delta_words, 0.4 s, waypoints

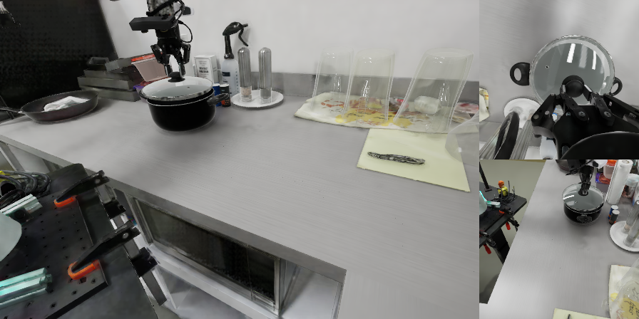R -234 172 843, -4 100 1, -96 -4 28, 46. Camera 350, -4 54 84, 100 8 0

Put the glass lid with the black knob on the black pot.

R right 1 up 9 away 3 tipnear 1 cw 1 tipright 2 close 40
